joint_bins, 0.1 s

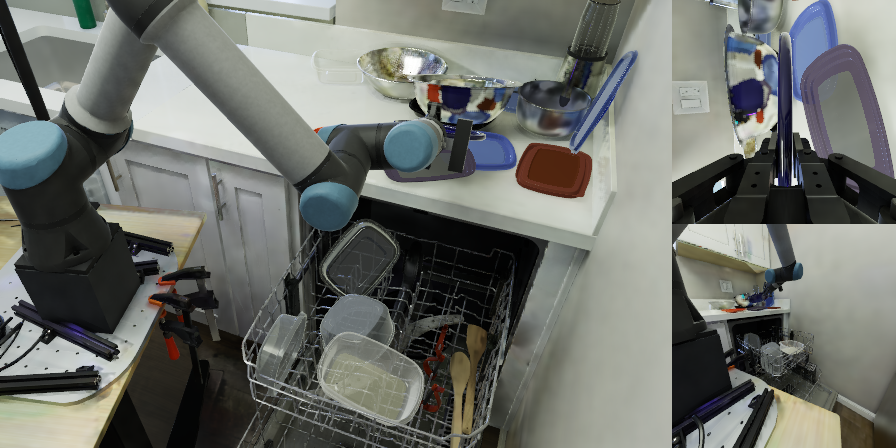R joints -188 -54 101 -148 -24 12, 679 270 145, 20 90 -40, -8 -39 -92, 10. Camera 583 -659 654, -8 77 -64, 99 12 1

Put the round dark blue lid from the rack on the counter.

129 132 128 123 128 129 15
